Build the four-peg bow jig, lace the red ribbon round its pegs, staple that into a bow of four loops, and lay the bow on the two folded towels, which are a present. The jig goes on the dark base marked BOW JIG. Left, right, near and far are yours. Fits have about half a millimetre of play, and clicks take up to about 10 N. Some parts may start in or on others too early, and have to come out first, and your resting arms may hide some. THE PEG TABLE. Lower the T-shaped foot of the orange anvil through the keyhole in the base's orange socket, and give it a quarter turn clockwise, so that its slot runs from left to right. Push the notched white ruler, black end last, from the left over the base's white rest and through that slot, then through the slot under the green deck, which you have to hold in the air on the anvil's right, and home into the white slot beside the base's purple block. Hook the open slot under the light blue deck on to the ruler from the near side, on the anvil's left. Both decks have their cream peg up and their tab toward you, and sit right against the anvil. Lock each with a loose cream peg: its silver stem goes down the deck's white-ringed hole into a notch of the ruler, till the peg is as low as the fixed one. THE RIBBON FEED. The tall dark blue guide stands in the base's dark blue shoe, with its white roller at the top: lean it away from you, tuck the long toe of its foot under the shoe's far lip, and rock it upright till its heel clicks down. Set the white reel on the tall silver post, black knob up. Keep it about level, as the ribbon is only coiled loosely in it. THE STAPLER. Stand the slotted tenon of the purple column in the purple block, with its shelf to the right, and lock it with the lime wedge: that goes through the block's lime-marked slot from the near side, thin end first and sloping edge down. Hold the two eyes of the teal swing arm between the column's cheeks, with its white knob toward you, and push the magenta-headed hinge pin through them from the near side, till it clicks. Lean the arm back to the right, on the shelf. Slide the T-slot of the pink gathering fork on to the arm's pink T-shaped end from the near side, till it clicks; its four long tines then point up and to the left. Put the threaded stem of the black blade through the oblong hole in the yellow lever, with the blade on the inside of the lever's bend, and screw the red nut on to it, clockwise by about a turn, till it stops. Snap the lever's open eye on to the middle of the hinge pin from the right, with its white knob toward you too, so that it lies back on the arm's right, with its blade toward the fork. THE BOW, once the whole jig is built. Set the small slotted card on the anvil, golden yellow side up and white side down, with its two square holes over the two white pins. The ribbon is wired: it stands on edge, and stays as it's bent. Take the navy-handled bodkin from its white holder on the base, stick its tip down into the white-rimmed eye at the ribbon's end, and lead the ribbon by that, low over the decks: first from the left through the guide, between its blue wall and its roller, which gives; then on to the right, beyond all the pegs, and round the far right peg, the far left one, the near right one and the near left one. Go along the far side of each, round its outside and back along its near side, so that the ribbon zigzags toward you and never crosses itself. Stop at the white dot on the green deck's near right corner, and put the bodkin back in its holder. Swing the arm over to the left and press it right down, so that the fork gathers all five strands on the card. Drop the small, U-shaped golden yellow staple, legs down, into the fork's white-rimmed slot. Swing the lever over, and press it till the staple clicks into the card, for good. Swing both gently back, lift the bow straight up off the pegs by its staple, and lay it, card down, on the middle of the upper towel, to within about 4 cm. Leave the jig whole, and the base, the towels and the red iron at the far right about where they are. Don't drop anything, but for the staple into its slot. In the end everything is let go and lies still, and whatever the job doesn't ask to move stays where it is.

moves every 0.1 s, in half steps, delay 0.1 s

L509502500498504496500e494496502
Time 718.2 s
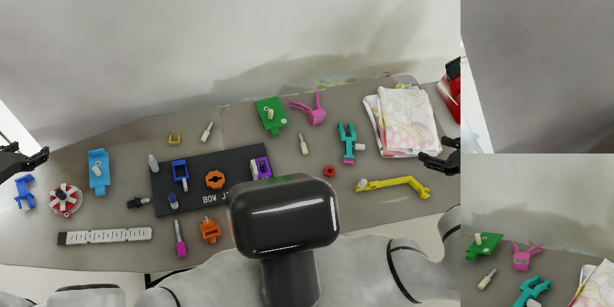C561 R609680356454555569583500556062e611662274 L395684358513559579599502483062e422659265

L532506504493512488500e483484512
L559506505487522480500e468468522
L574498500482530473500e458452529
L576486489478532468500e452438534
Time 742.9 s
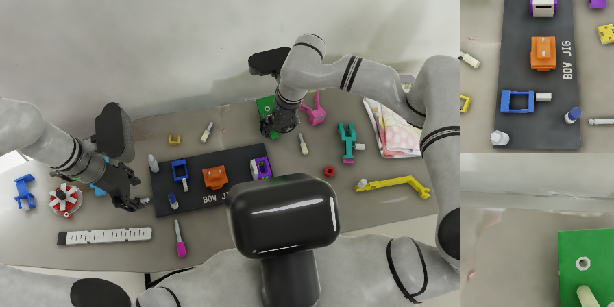C561 R530710384495598517596500529038e581624347 L456685331533594507522500402048e406592279

R502504499500500500463
R501504497500500500476
hold
hold
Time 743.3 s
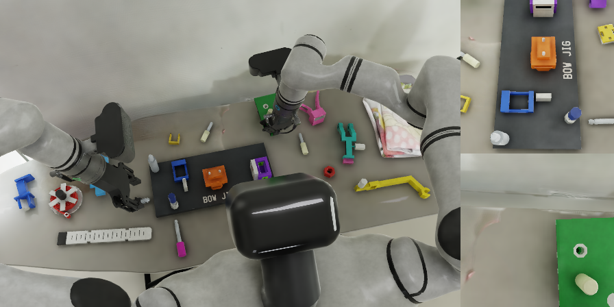C561 R530711384495598517596500529000e581625347 L456685331533594507522500402048e406592279

hold
hold
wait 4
R500500500500500500536
R500500500500500500536
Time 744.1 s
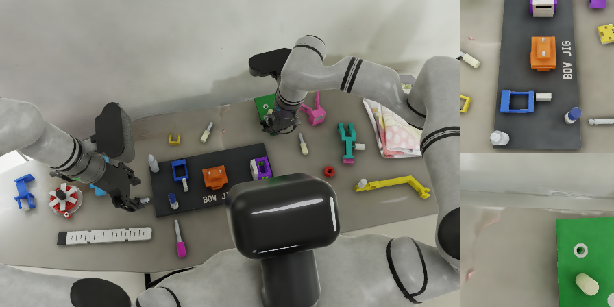C561 R530711384495598517596500529004e582625347 L456685331533594507522500402048e406592279

R500500500500500500528
R500500500500500500509
hold
hold
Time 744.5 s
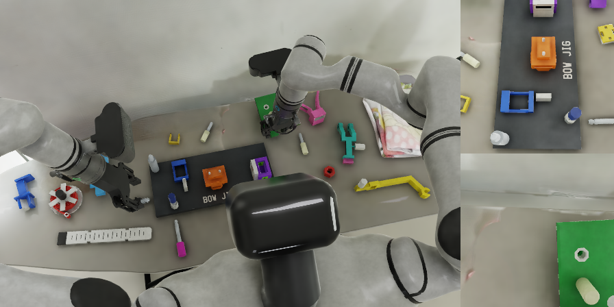C561 R530711384495598517596500529036e582625347 L456685331533594507522500402048e406592279

hold
R501488497
R501476497
R502468499
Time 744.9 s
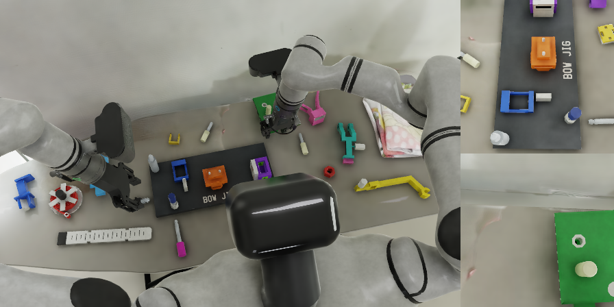C561 R530710384495598517596500529036e582624347 L456685331533594507522500402048e406592279

R501466497
R500466496
R501468497
R500480500
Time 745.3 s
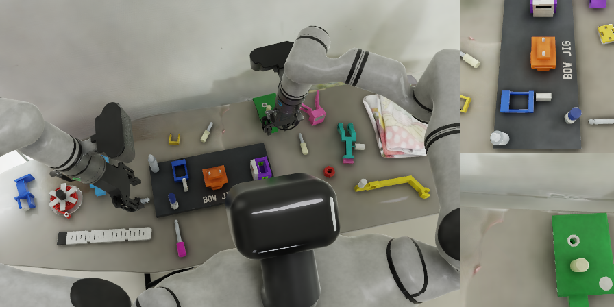C561 R530704383495598517596500529036e583621348 L456685331533594507522500402048e406592279

R501492502
hold
hold
R497474503500506500500e494486502
R493432505500516500500e485460506
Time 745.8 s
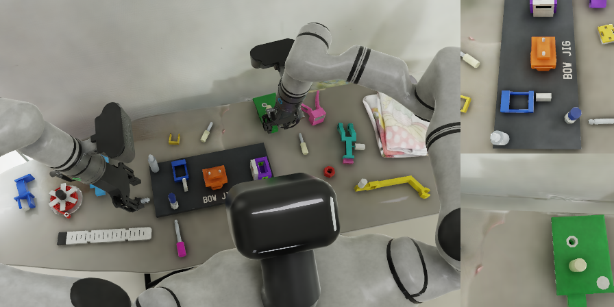C561 R531702382495598517596500528036e583619348 L456685331533594507522500402048e406592279

R489420505500516500500e481452506
R493454503500506500500e488472503
R498488501
hold
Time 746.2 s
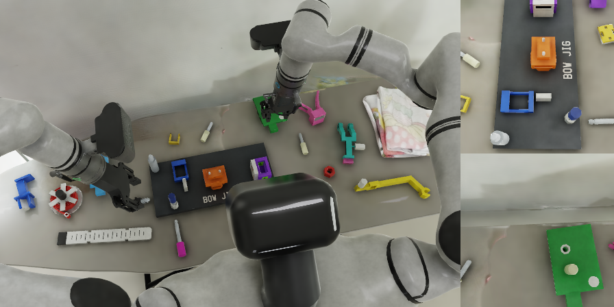C561 R529691383496599517598500521036e580614349 L456685331533594507522500402048e406592279

hold
hold
R502510504500498500500
R501522506500496500500
R502532506500494500500
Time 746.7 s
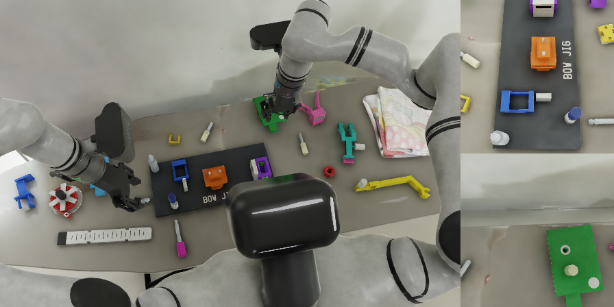C561 R529692384496598517598500522036e580614349 L456685331533594507522500402048e406592279

R502532504500494500500
R500530504500494500500
R500528504
R500526504500496500500
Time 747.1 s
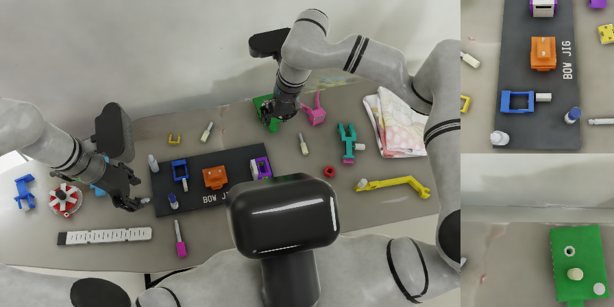C561 R529697385496598517597500526036e580617349 L456685331533594507522500402048e406592279

R502524504
R501518502500496500500
R501518502
R500518504
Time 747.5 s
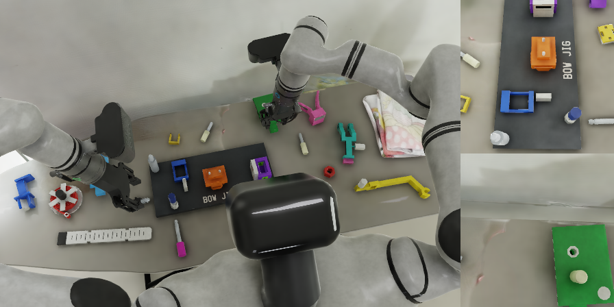C561 R529702385495598517596500529036e580619348 L456685331533594507522500402048e406592279

R499518503
R499516503
R501514502
R501512502
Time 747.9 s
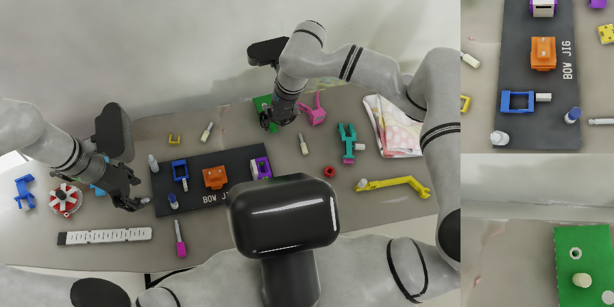C561 R529705386495598517596500529036e580621348 L456685331533594507522500402048e406592279

R500510500
R500510500
R501512502
R501512502
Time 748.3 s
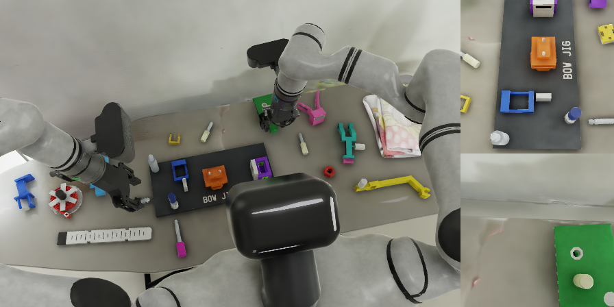C561 R529707386495598517596500529036e580622348 L456685331533594507522500402048e406592279

R501512502
R499512503
R499512503
R500512500
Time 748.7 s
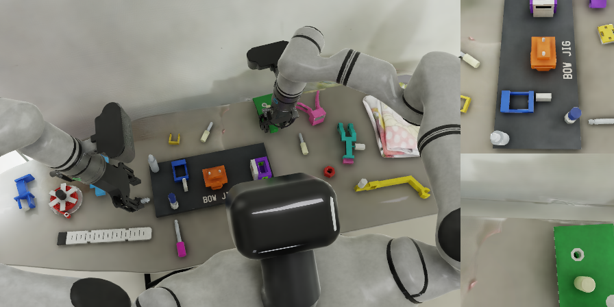C561 R529709387495598517596500529036e579623348 L456685331533594507522500402048e406592279

R500512500
R500512500500498500500
R500506500
R501504502
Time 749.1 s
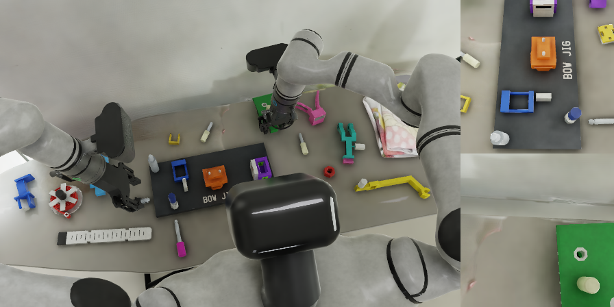C561 R529710387495598517595500530036e579624348 L456685331533594507522500402048e406592279

hold
R500502500500500500465
R499500498500500500465
R500500500500500500477
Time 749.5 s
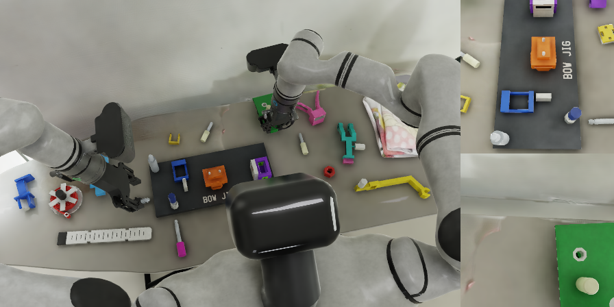C561 R529711387495598517595500530022e579624348 L456685331533594507522500402048e406592279

R500500500500500500482
R500500500500500500482
R500500500500500500482
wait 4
L470506491501502502491
L443512483501506502491
L430514478499504503494
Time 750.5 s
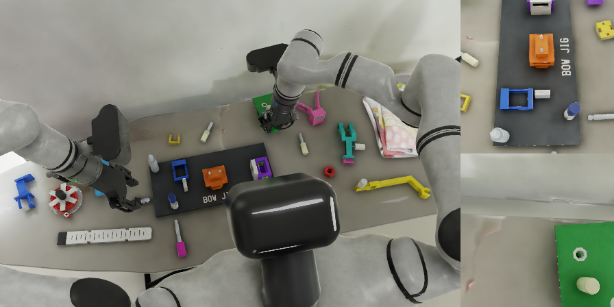C561 R529711387495598517595500530020e579624348 L452686330533594507519501402042e406592277

L434514479497502503500
L431514477497502503500
L435514480499504503500
L434514479499504503500
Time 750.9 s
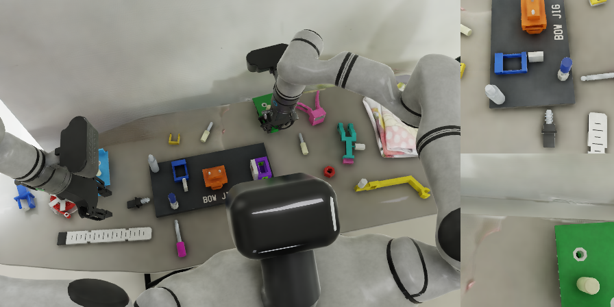C561 R529711387495598517595500530020e579624348 L438689326531595505515501401039e404593272

L434512479499504503500
L436512478499502503500
L436514478499502503500
L434514479499504503500
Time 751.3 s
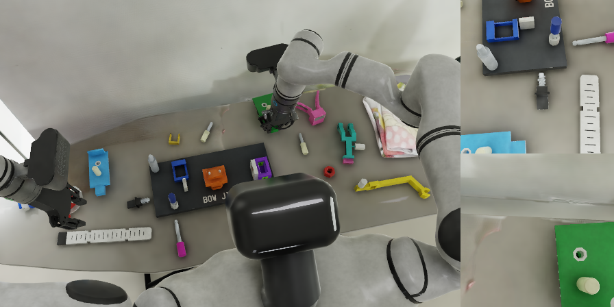C561 R529711387495598517595500530020e579624348 L425691322529596504512501401039e404594269

L442514482499504503500
L467508488
L474508490498502501500
L471508489
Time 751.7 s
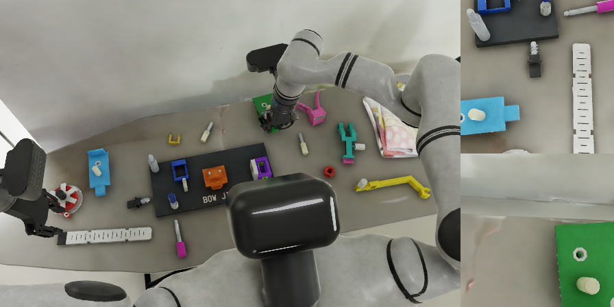C561 R529711387495598517595500530020e579624348 L414693319527596503509501400039e403596267

L471508489
L478506490498502501500
L483506492
L484506494
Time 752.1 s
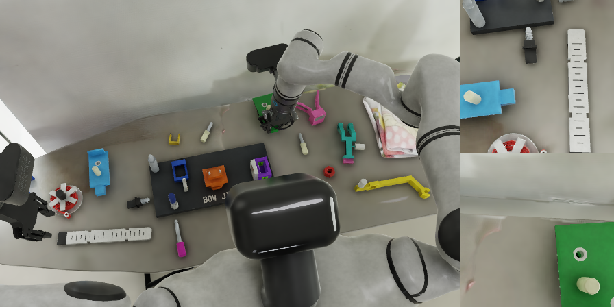C561 R529711387495598517595500530020e579624348 L409694318527596503508501400039e403597267

L486506493
L488506492
L488504492498502501500
L489504494
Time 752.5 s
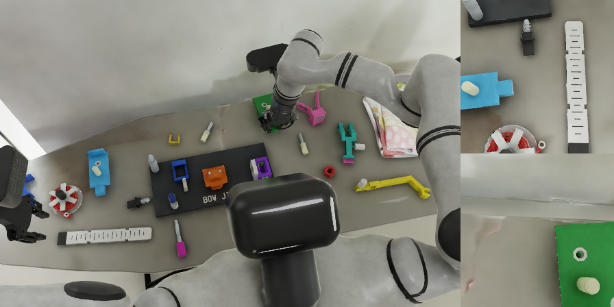C561 R529711387495598517595500530020e579624348 L406695317526596502507500400039e402598268

L495502498
L497502499
hold
hold
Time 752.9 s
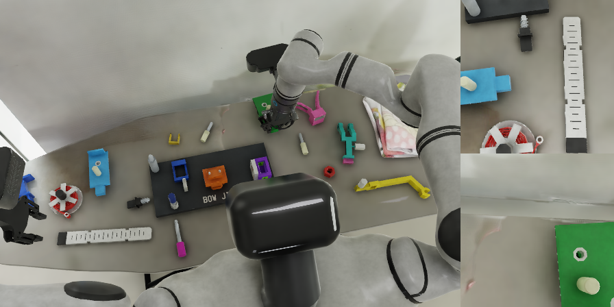C561 R529711387495598517595500530020e579624348 L405695316526597502507500400039e402599268

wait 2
L509530500
L515554500
L519560498
L513548501
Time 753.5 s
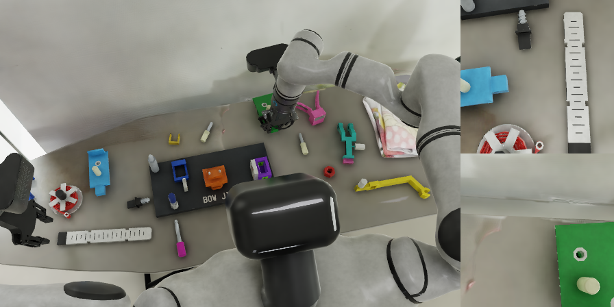C561 R529711387495598517595500530020e579624348 L406700317526597502506500400039e402601268

L513540501
L511532500
L508526499
L504516500
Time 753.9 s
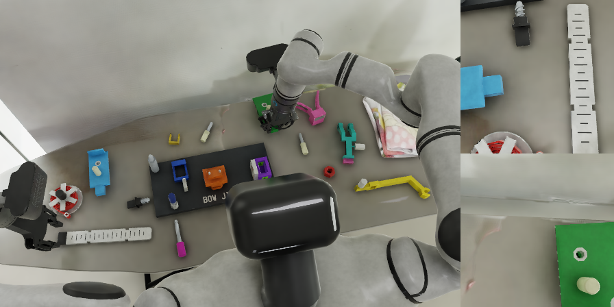C561 R529711387495598517595500530020e579624348 L409709317526597502506500400039e401606269

L504514498
L504514498
L504516498
L504516500
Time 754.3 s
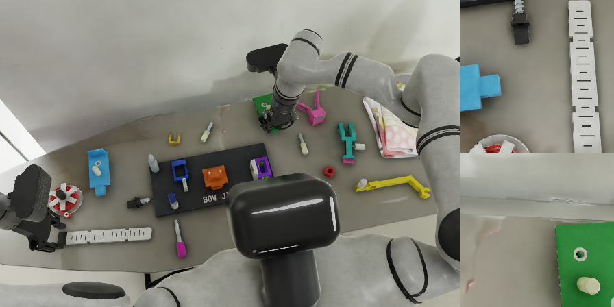C561 R529711387495598517595500530020e579624348 L409712317526597502506500400039e401608270

L504516500
L504514498
L502508499
hold
